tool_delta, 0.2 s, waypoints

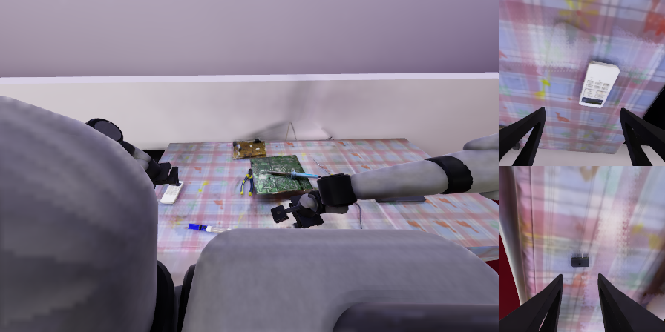R 176 497 206, 0 100 -1, -19 1 98, 39. L -313 422 311, -1 99 17, -99 1 -14, 83. Base. Camera 547, 0 72 70, 100 0 0

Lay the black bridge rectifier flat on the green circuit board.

R499501500500500500501 L503519516502500517499 B500500500
